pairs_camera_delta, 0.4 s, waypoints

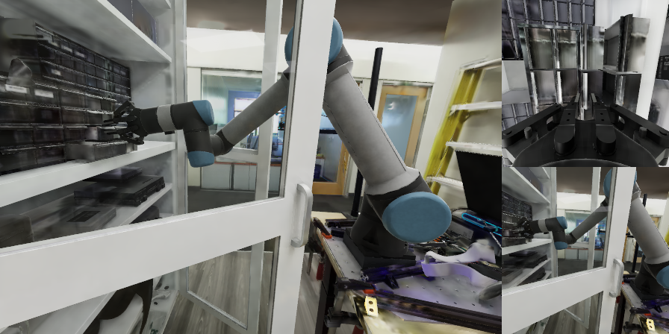R -415 -118 597, -99 15 0, 15 97 20, 16. Camera 121, 6 -98 -20

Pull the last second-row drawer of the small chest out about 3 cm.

position x=+11 y=+0 z=+0
